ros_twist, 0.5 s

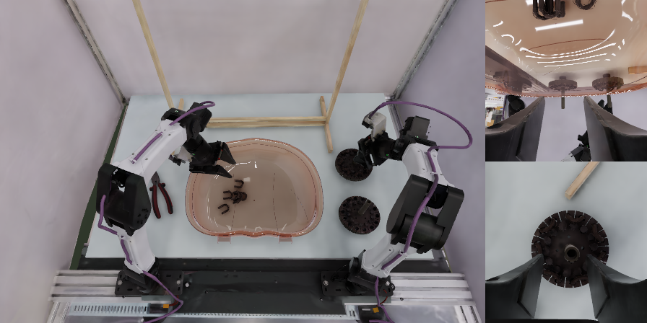R 383 -364 127, 59 48 -65, 63 -78 -1, 49. L 309 70 170, -8 -40 -91, 98 -21 1, 43. Camera -160 -7 976, 52 3 -85, 1 -100 -4

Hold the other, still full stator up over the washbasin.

right_twist: {linear: {x: 0.019, y: 0.015, z: -0.023}, angular: {x: -0.01, y: 0.01, z: 0.01}}
right_gripper: {position: 0.050}
left_twist: {linear: {x: 0.000, y: 0.000, z: 0.000}, angular: {x: 0.00, y: 0.00, z: 0.00}}
left_gripper: {position: 0.043}
